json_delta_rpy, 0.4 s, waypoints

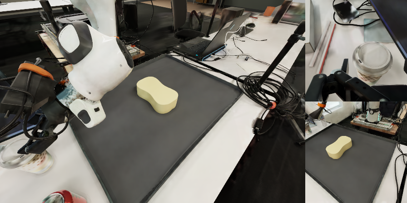R 584 -508 169, -27 -81 -52, -95 32 0, 89. Camera 923 -371 473, -51 47 -72, 67 74 1

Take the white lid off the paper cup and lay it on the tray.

{"arm": {"position": {"x": -22.4, "y": -48.9, "z": -39.4}, "rotation": {"roll": -0.3, "pitch": 0.0, "yaw": 0.1}}}
